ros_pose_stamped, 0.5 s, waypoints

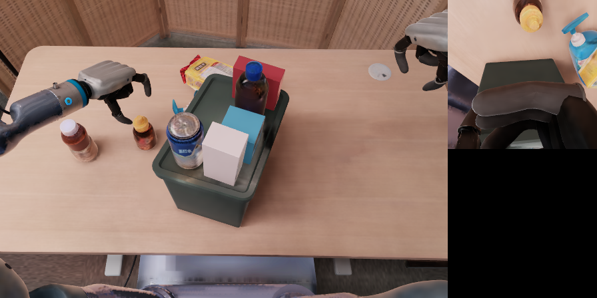R 400 -326 410, -19 7 -98, 86 49 -13, 39, tips -27 92 114, -46 128 133, -46 75 91, -54 66 71, -70 67 55. L 449 205 236, -13 -45 -88, 91 -41 8, 71, tips -2 80 131, 11 142 140, 18 75 88, 38 80 89, 57 85 83. Camera -1 -4 860, 48 1 -87, 3 -100 0
right_pose: {position: {x: 0.4002, y: -0.3257, z: 0.4098}, orientation: {x: -0.502, y: -0.858, z: 0.017, w: 0.103}}
right_gripper: {position: 0.0394}
right_thumb: {thumb_x: -0.0273, thumb_y: 0.0922, thumb_z: 0.1140}
right_index: {index_x: -0.0455, index_y: 0.1282, index_z: 0.1333}
right_middle: {middle_x: -0.0458, middle_y: 0.0750, middle_z: 0.0910}
right_ring: {ring_x: -0.0542, ring_y: 0.0664, ring_z: 0.0713}
right_little: {little_x: -0.0698, little_y: 0.0674, little_z: 0.0551}
left_pose: {position: {x: 0.4491, y: 0.2053, z: 0.2355}, orientation: {x: 0.821, y: 0.517, z: -0.180, w: 0.164}}
left_gripper: {position: 0.0711}
left_thumb: {thumb_x: -0.0025, thumb_y: 0.0802, thumb_z: 0.1307}
left_index: {index_x: 0.0107, index_y: 0.1419, index_z: 0.1402}
left_middle: {middle_x: 0.0183, middle_y: 0.0750, middle_z: 0.0878}
left_ring: {ring_x: 0.0378, ring_y: 0.0796, ring_z: 0.0888}
left_little: {little_x: 0.0565, little_y: 0.0850, little_z: 0.0835}

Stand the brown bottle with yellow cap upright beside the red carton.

right_pose: {position: {x: 0.4000, y: -0.3258, z: 0.4099}, orientation: {x: -0.502, y: -0.858, z: 0.017, w: 0.103}}
right_gripper: {position: 0.0439}
right_thumb: {thumb_x: -0.0270, thumb_y: 0.0928, thumb_z: 0.1132}
right_index: {index_x: -0.0455, index_y: 0.1279, index_z: 0.1332}
left_pose: {position: {x: 0.4933, y: 0.2343, z: 0.1317}, orientation: {x: 0.771, y: 0.599, z: -0.173, w: 0.132}}
left_gripper: {position: 0.0682}
left_thumb: {thumb_x: -0.0025, thumb_y: 0.0808, thumb_z: 0.1303}
left_index: {index_x: 0.0107, index_y: 0.1416, index_z: 0.1402}
left_ring: {ring_x: 0.0378, ring_y: 0.0796, ring_z: 0.0887}
